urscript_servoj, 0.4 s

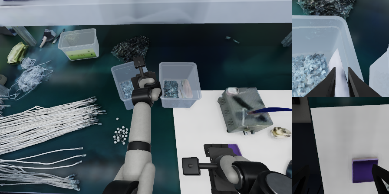R joints -53 73 -75 -142 -6 58 -58, 289 -179 149, -5 1 -100, 100 -1 -5, 89. L joints -16 -34 14 -66 -15 31 14, 685 48 115, 81 7 -58, 19 -97 15, 17. Camera 259 10 669, 49 4 -87, 3 -100 -3
servoj([-0.9319, 1.2739, -1.3119, -2.4734, -0.0962, 1.0154, -1.0207]) # right
rq_move(2) # right
servoj([-0.2755, -0.5994, 0.2387, -1.1555, -0.2642, 0.5351, 0.2407]) # left
rq_move(206) # left

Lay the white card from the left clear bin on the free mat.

servoj([-0.2678, -0.6154, 0.2442, -1.1502, -0.2861, 0.5494, 0.3147]) # left
rq_move(232) # left
